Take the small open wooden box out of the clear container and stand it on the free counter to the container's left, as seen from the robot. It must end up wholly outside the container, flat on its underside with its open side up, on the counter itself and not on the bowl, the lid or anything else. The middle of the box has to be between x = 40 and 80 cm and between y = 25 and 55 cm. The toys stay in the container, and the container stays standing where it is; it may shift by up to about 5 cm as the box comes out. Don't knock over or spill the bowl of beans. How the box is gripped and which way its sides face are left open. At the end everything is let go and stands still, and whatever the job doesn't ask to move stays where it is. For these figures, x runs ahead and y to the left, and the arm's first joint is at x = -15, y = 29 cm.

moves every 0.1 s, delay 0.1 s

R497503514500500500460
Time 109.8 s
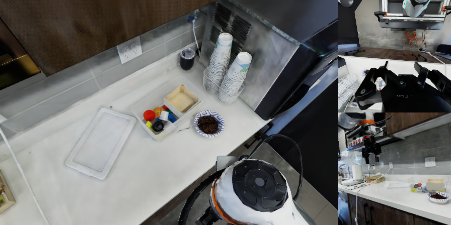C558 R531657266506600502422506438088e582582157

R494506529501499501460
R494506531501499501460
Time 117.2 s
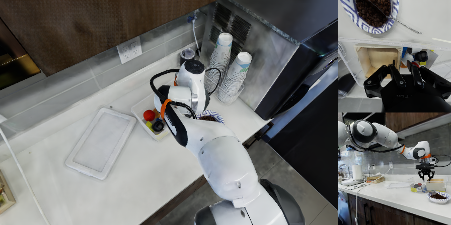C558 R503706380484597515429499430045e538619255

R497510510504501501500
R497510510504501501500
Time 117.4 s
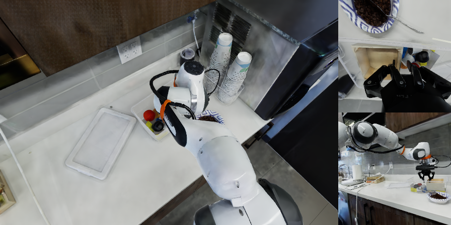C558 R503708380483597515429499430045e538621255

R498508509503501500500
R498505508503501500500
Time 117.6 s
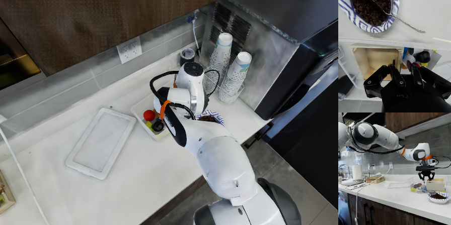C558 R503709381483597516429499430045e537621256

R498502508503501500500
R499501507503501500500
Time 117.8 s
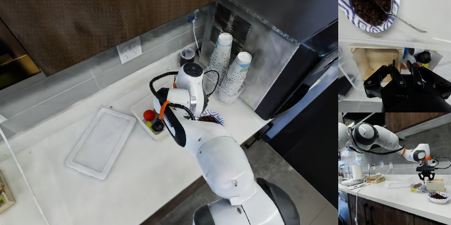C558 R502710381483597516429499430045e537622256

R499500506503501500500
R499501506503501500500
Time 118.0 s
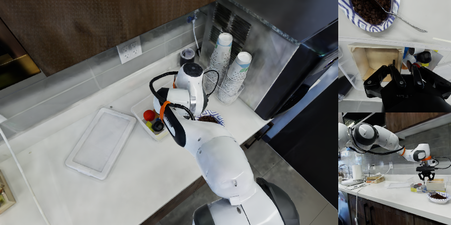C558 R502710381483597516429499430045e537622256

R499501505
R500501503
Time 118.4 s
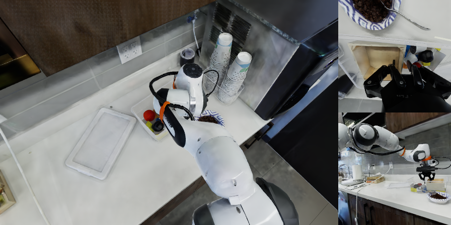C558 R502710383483597518429501430045e537623256

hold
hold
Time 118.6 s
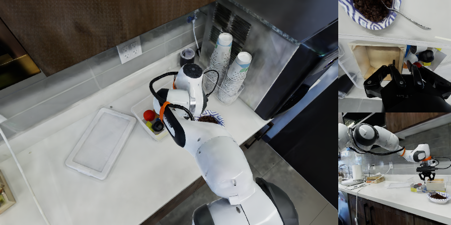C558 R502710383483597518428501430045e537623256

hold
R500500498500501500460
R500500498500500500460
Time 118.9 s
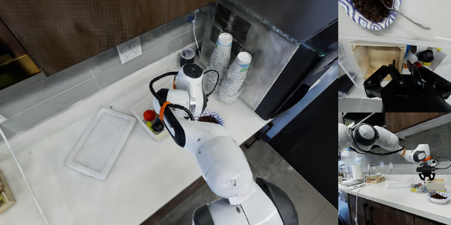C558 R502710383483597519428501430044e537623256

R500500498500500500460
R501500498499500500468
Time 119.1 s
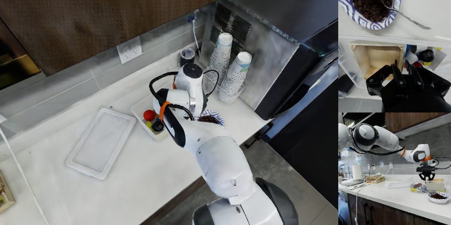C558 R502710383483597519428501430028e537623256

R501500498499500500477
R501500498499500500487
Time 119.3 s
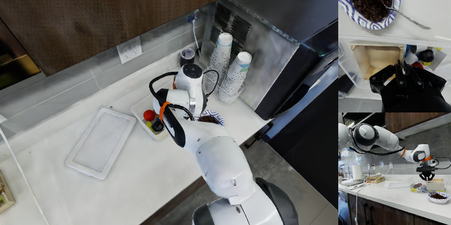C558 R502710383483597519428501430010e537623256

R501500498499500500495
R501500498
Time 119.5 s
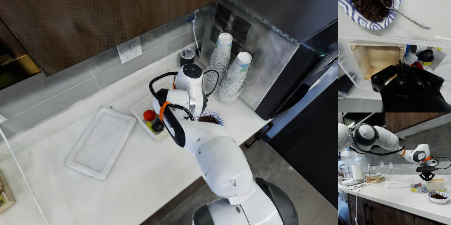C558 R502710383483597519428501431005e537623256

R501500498
R501500498
R501500498
R501500498
R501500498
R500488500
R498475502
R496455504
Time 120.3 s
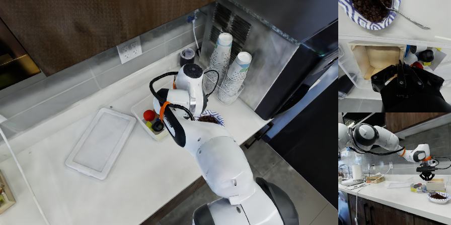C558 R502710383483597518428500431005e537623256

R493438507
R489427500
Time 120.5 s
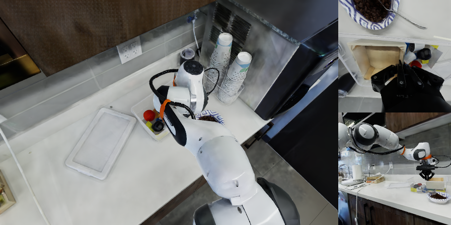C558 R501705383482597517428499431005e538622256

R486424492
R488445491
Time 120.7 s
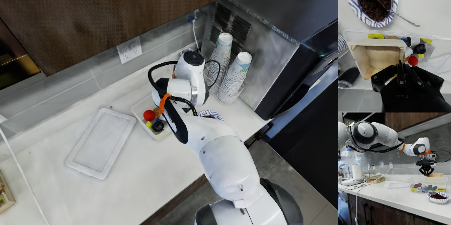C558 R500695383482597517428499431005e538620255

R491467493
R495486496
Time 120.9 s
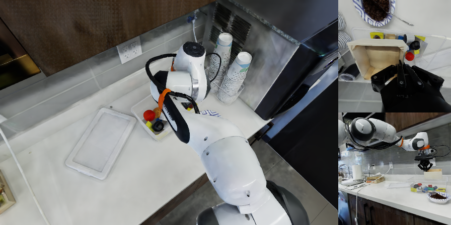C558 R498686382481597517428498431005e539617253

R498498499
hold
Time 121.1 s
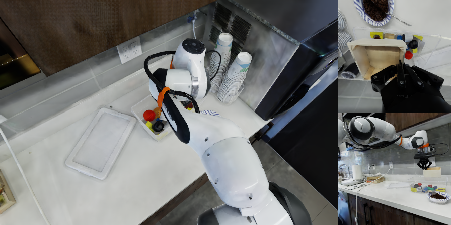C558 R498684381481597517428498431005e538615253

hold
R498499501
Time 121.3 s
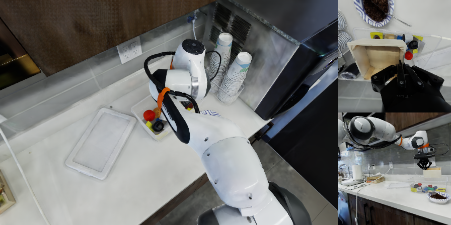C558 R498684381482597517428499431005e538615253

R498499501
R499498502
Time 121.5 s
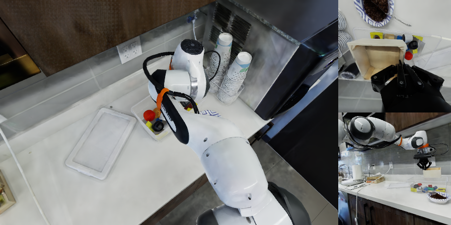C558 R498684381482597517428499430005e538615253

R501498502
R502498503
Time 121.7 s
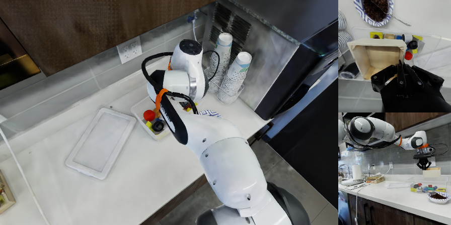C558 R497684381483597517428499430005e538615252

R501499503
R500499502
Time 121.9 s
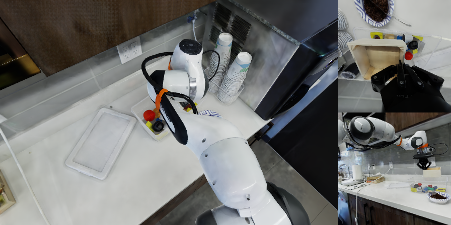C558 R498684381483597517428500430005e538615252

R499499502
hold
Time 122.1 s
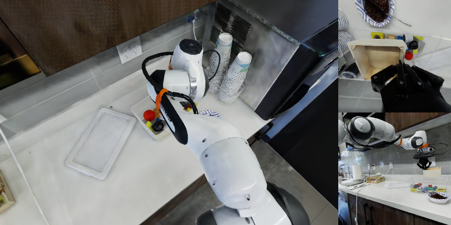C558 R498684381483597518428500431005e538615252

hold
hold
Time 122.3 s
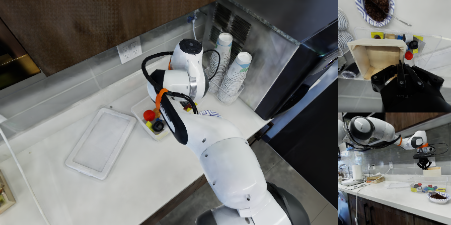C558 R498683381483597518428500431005e538615252

hold
hold
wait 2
